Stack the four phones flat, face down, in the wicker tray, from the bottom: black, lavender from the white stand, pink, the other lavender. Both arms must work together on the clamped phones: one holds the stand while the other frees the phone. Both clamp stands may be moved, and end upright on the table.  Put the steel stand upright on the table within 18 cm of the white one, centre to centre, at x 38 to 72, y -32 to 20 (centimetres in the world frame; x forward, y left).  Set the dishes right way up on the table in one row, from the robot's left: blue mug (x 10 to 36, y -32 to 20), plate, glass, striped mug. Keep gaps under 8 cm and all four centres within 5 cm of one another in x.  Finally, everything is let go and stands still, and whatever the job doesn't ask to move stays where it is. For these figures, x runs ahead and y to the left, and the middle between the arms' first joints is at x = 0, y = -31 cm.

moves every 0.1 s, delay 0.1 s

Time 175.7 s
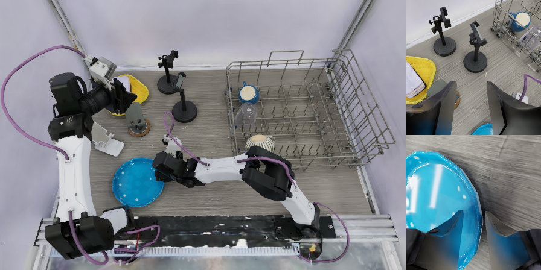C560 R458739346451571552587540527029 L444658381555528579582498443040

R512443495499499496500
R501429498501500502500
R494422501503500507500
R495439501503500506500
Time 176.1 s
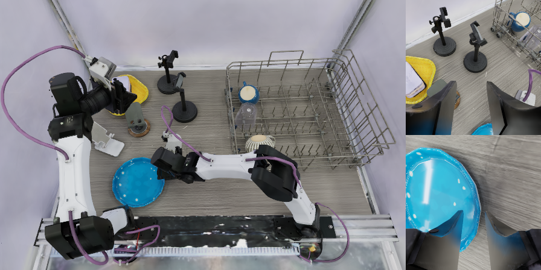C560 R459727345453572551588538527029 L444658381555528579582498443040

R500460501502500504500
R504476500
R504481499
R502480500
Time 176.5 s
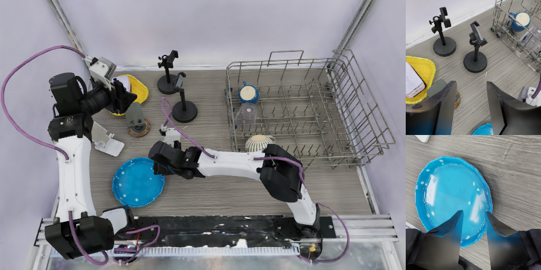C560 R459722346452571551588540527029 L444658381555528579582498443040

R502479500
R501479501
R499480501502500503500
R498486501
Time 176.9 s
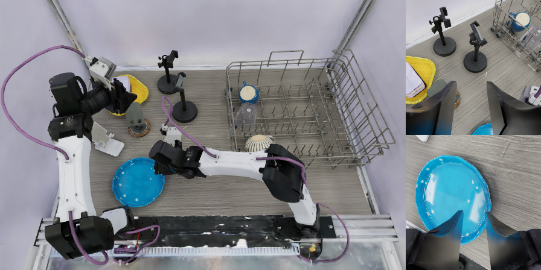C560 R460719345452571551588540527029 L444658381555528579582498443040

R498494501
R500502501
R500505501
R500505501
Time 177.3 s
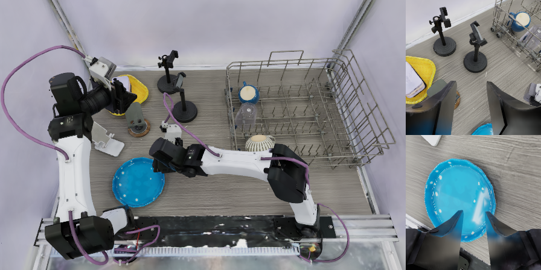C560 R459716346450569552587541527029 L444658381555528579582498443040

R500504501
R500504501
R500504501
R500504500
R500504500
R500504500
R500504500
R513498504500494494505
R526492509501489490505
R542479519502485487512
R554463527503483487509
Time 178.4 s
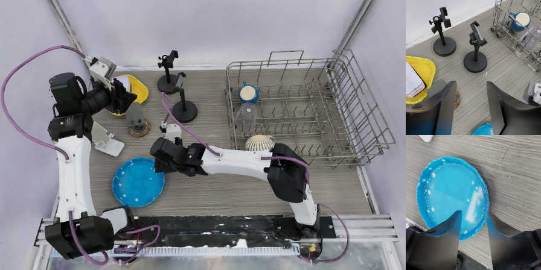C560 R462717347453572551588535532034 L444658381555528579582498443040

R561449532504482490515
R563444530505482491509
R563450526504481491515
R563458523503481490509
